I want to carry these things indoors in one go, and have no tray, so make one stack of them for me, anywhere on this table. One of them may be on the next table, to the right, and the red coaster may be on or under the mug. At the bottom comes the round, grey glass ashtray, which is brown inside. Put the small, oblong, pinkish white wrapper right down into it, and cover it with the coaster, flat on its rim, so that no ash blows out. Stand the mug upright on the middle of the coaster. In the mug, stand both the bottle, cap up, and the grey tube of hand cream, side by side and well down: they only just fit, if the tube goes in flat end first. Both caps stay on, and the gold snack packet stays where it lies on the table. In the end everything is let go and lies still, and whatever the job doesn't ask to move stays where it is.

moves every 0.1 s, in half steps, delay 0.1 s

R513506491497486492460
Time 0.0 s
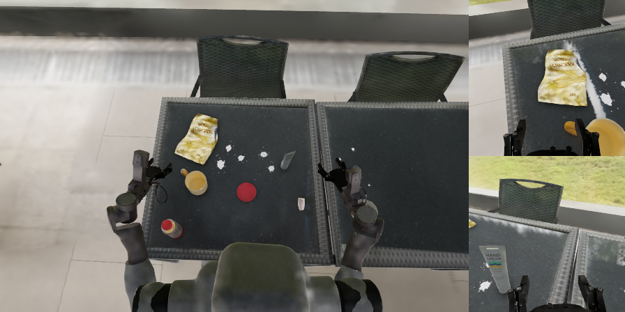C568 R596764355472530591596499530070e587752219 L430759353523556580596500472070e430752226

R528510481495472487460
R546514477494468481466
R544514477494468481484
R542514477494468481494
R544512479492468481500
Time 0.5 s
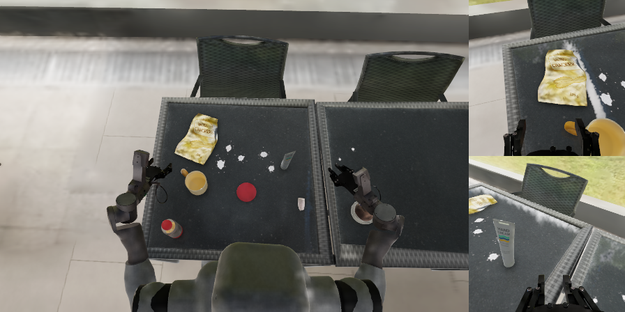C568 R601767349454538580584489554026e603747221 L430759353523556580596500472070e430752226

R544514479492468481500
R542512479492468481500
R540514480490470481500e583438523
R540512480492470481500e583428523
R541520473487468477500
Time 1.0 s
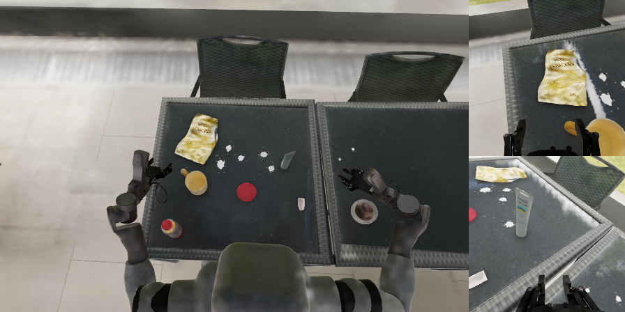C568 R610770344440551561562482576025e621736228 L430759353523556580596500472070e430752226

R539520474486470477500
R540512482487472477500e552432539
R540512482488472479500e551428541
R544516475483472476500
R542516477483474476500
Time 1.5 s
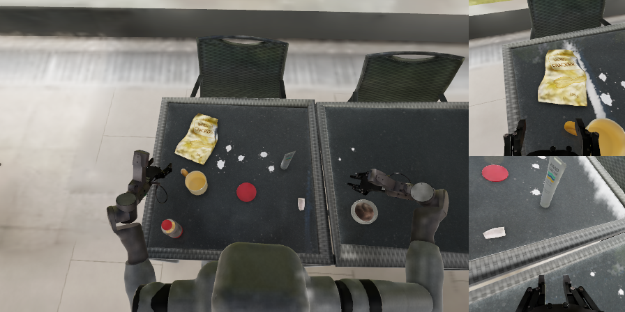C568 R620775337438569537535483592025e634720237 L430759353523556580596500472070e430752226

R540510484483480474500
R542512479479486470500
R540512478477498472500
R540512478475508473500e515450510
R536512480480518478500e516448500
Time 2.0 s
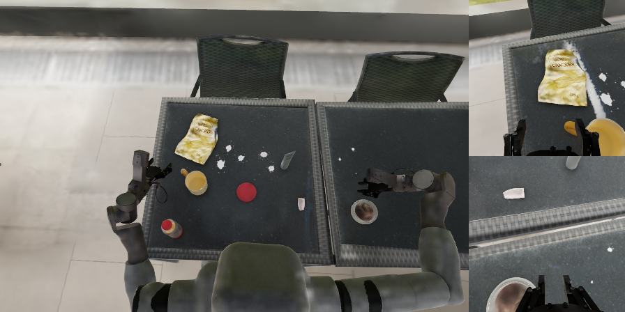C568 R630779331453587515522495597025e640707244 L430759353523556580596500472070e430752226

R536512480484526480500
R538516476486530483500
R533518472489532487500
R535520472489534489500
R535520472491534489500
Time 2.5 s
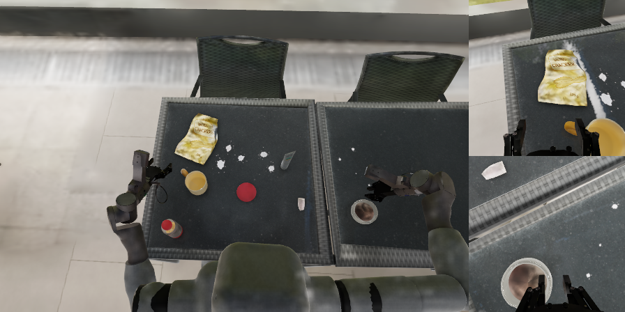C568 R640783326472595514550503586025e643695242 L430759353523556580596500472070e430752226

R535522474493536491500
R537524470493534491500
R522518478493518495500
R518516478493516495500
R517516486498524496500
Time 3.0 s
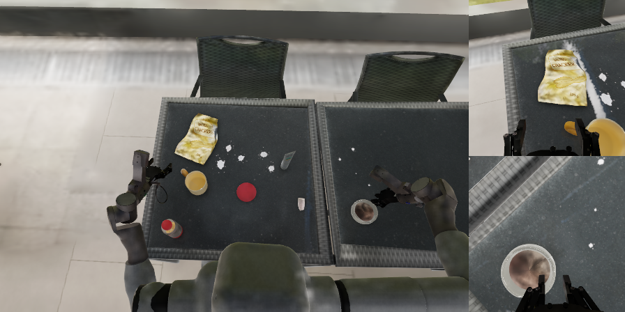C568 R646787322481597516570502572025e644686241 L430759353523556580596500472070e430752226

R520516482497522494500
R513510487498510496500
R507510491498508498500
R508512495498512498500
R507514493498514498500
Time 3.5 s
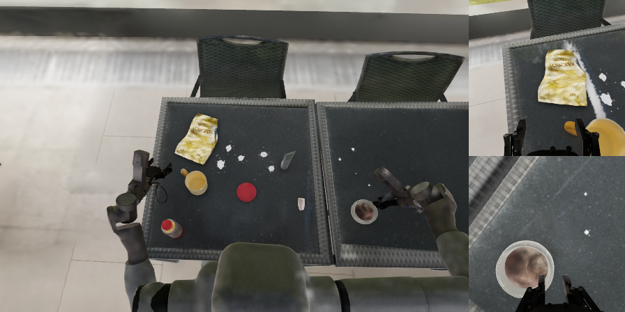C568 R650790319486598517580501560025e644682241 L430759353523556580596500472070e430752226

R505514493500514498500
R505516491500512498500
R505512493498510498500
R502506496
hold
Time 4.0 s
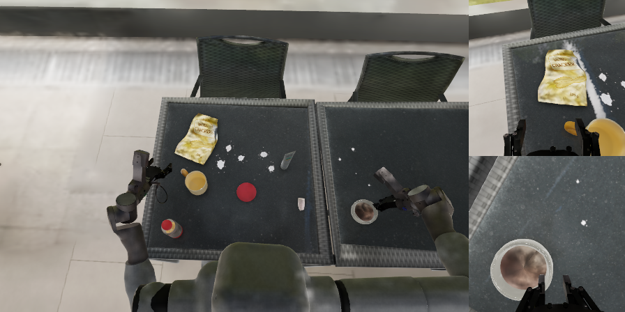C568 R651793318489598518586500552025e644683241 L430759353523556580596500472070e430752226

hold
hold
R496514502
R494526503
R492528501
R494518503
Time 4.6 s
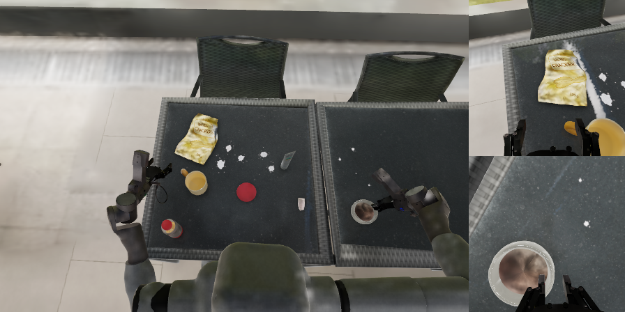C568 R650797318490598518586500552025e644687240 L430759353523556580596500472070e430752226

R496514502
R498514502
R500514500
R500514500
R500514500
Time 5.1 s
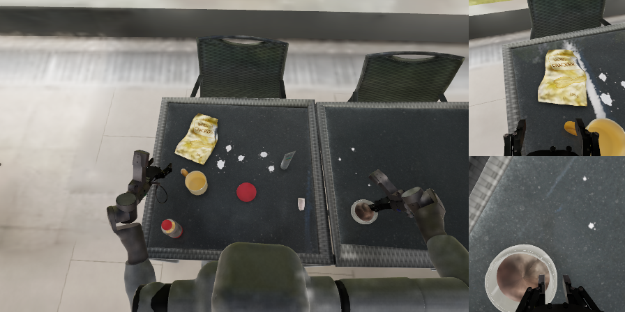C568 R650800318489598518586500552025e644692240 L430759353523556580596500472070e430752226

R500512500
R500506500500500500475
R500502500500500500475
R502500500500500500486
R500500500500500500491
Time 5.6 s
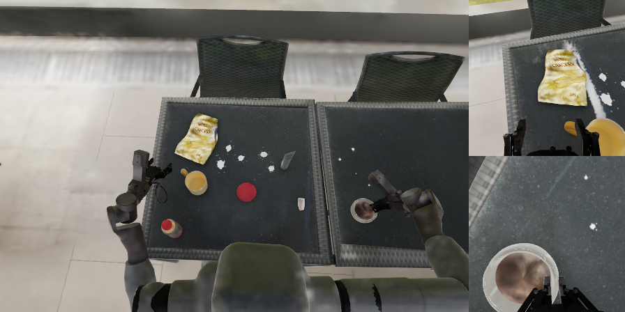C568 R650802319489598518586500552010e644693240 L430759353523556580596500472070e430752226

R500500500500500500491
R500500500500500500491
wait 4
R462478500
R422454500
R411458497
R425476496
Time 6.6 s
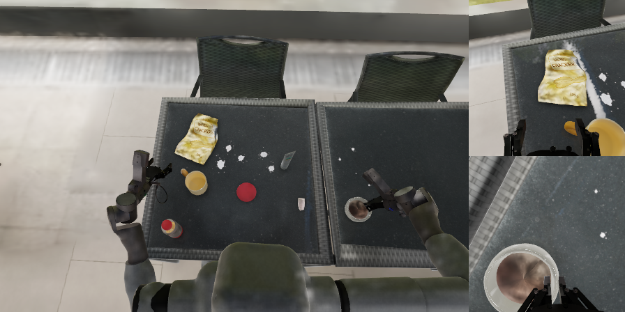C568 R638796319489598519586500551010e644687240 L430759353523556580596500472070e430752226

R427488496
R450490499
R448490504
R438490505
R418490505
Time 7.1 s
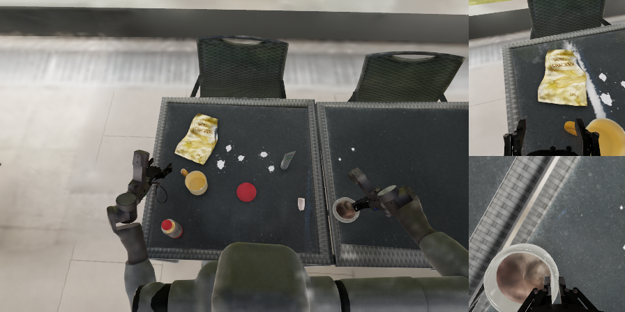C568 R626794318491598517586499551010e644685241 L430759353523556580596500472070e430752226

R444492504
R444492506
R436492505
R416492505
R442494506
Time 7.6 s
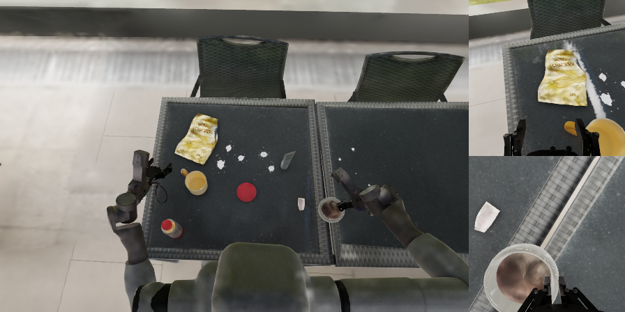C568 R610793318491598517586499551010e643693240 L430759353523556580596500472070e430752226

R441494508
R434494507
R416494505
R440494506
R442496506
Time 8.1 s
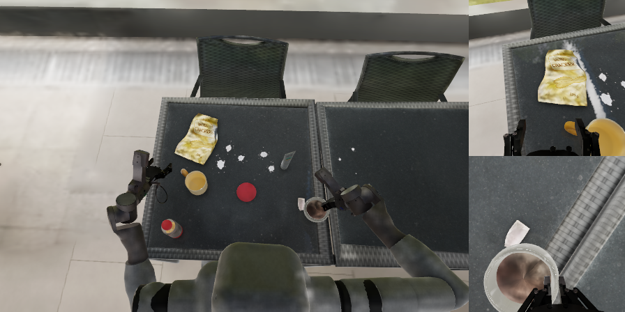C568 R595793318490598517586499552010e640707241 L430759353523556580596500472070e430752226

R434498505e487526530
R416498501e489516543
R446494506
R447494508
R436500505
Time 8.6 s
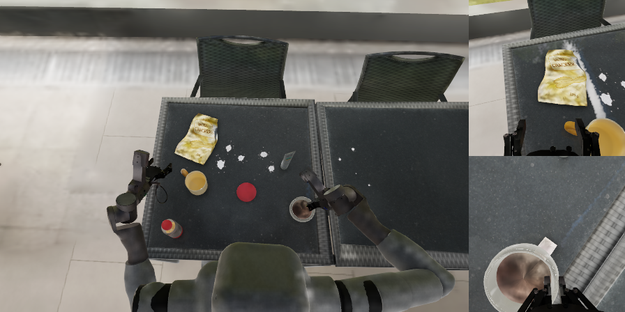C568 R581793319490598518586499551010e637714247 L430759353523556580596500472070e430752226

R416502501
R444498504
R444500502
R436504503e474522541
R418508501e467524550
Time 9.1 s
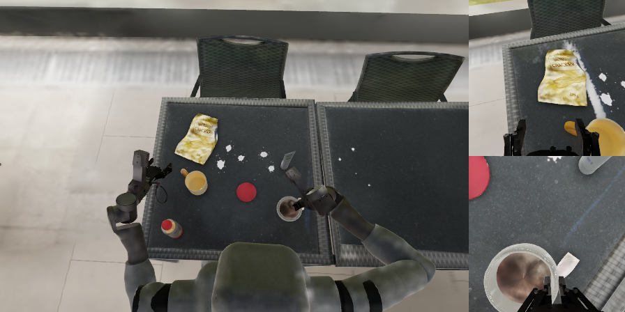C568 R566794319490598518586499551010e631721254 L430759353523556580596500472070e430752226

R448502506
R456508505
R458516502
R453518497e482500536
R464514500e490488537
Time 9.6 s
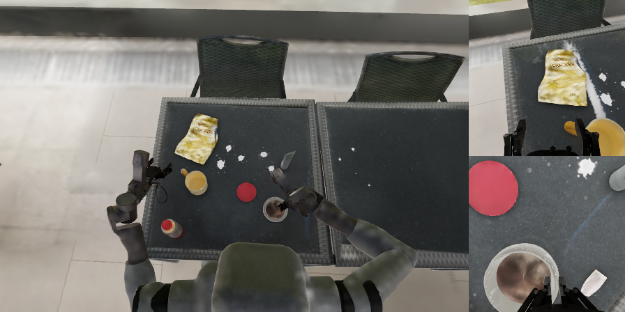C568 R552797319490598518586500551010e624726262 L430759353523556580596500472070e430752226

R476508505
R480506504
R482506500
R490508501e500482522
R496512500e505476524
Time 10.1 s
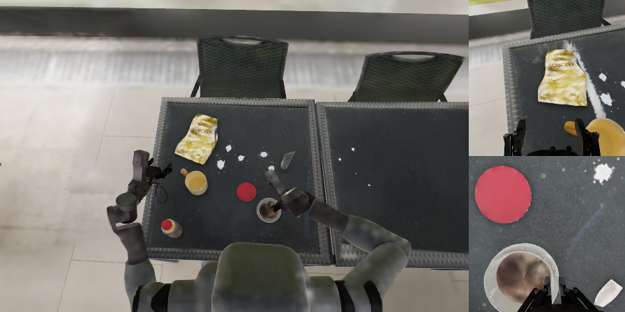C568 R547800319489598518586500552010e622726267 L430759353523556580596500472070e430752226

R504512504
R504506504
R500506502
R498508502e501488512
R500506500e503486512
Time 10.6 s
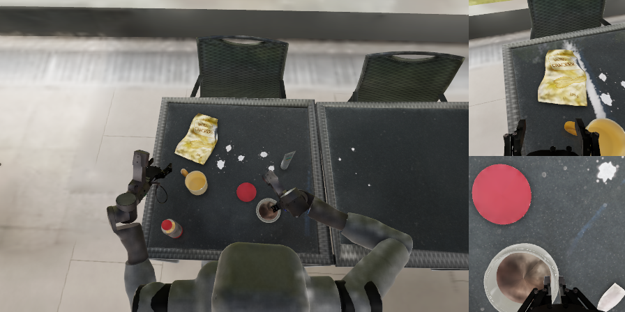C568 R547802319489598518586500552010e622723270 L430759353523556580596500472070e430752226

hold
hold
hold
hold
R500498500500500500515
R500498500500500500515
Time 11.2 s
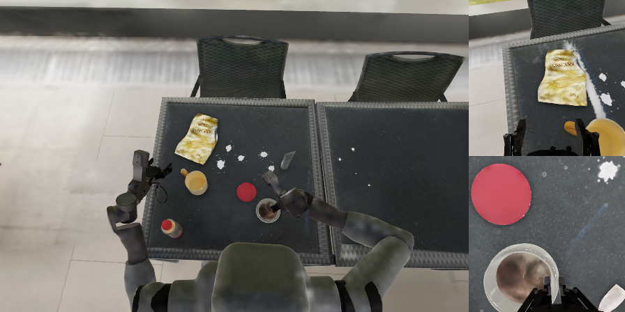C568 R547803319489598518586500552011e623722271 L430759353523556580596500472070e430752226

R500500500500500500512
hold
hold
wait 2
R500466500
R500430500
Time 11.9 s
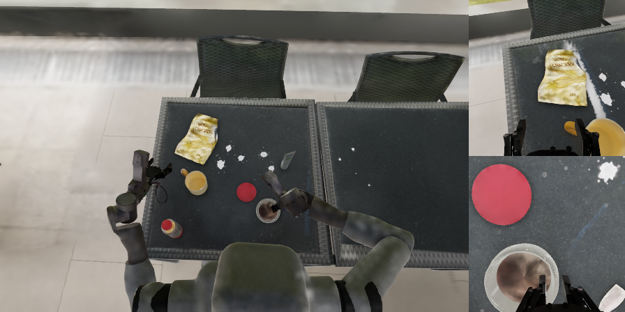C568 R547802318490598517586500552023e623722271 L430759353523556580596500472070e430752226

R497444506
R499480508
hold
hold
hold
R526494503500514500521
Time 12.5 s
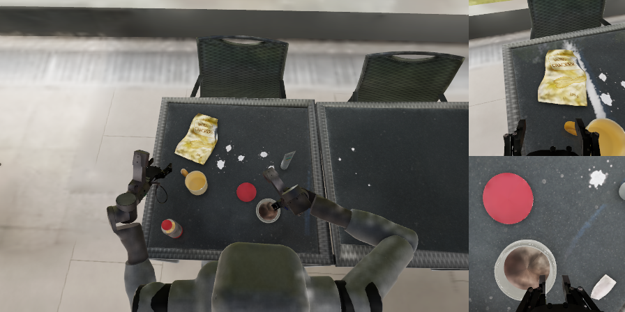C568 R547794319489598518586500552023e625719271 L430759353523556580596500472070e430752226

R553490506498530500521
R570492511498536498514
R570496511498536498500
R569502509498536498500e528468479
R569506507498534498500e526470479
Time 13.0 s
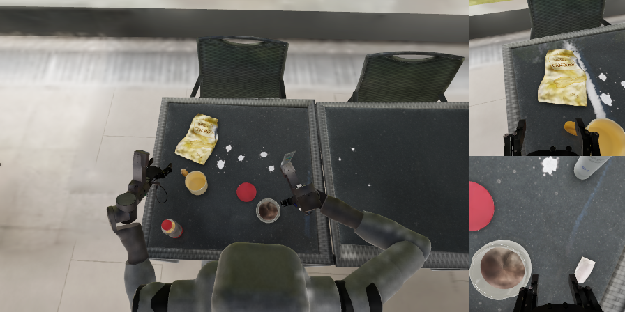C568 R560793321494598518596500527043e630715267 L430759353523556580596500472070e430752226

R543504505500520498500
R535512504500518500500
R535520504498522500500
R541522504498522498500
R522512502500512500500
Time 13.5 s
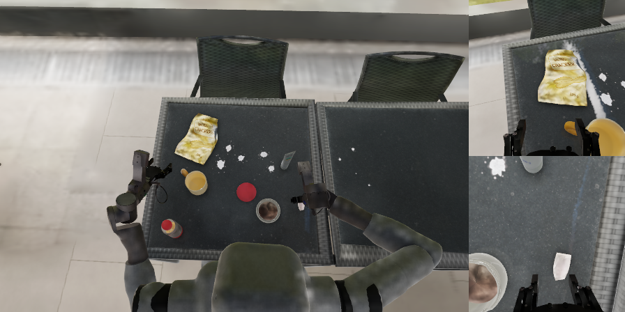C568 R571795322499598518600500506043e633711263 L430759353523556580596500472070e430752226

R512516501500510500500
R508520501500512500500
R506520499498510500500e497498508
R504518498498508500500e497496510
R504514502500508500500
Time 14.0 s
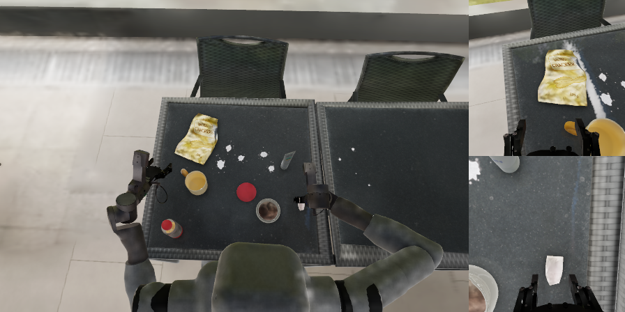C568 R575800322501598518600500496043e633711263 L430759353523556580596500472070e430752226

R504514502500508500500
R504516500498508500500
R502516498498506500500
R500510498
R498504498
